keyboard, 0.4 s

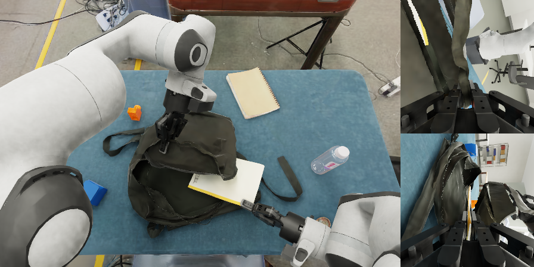R 133 745 89, -85 24 47, -19 -97 14, 5. L -100 630 234, -31 62 -72, -42 -77 -48, 8. Camera 861, -1 92 39, 100 1 0

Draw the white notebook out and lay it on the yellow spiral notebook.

R> d54 r9 s7 q1 l1 x5 L> x8
